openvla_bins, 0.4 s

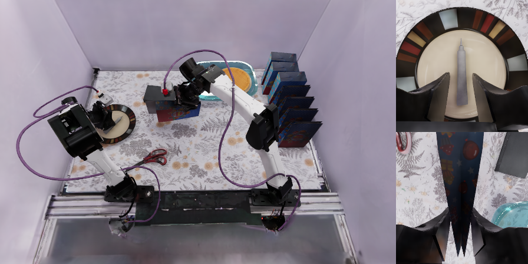R -58 -113 940, -57 34 75, -11 -94 34, 29. L -418 -55 1050, 44 -18 88, 79 55 -28, 39. Camera 942, 1 -49 -87

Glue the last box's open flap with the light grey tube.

128 128 128 128 128 128 0 128 131 132 127 130 128 107
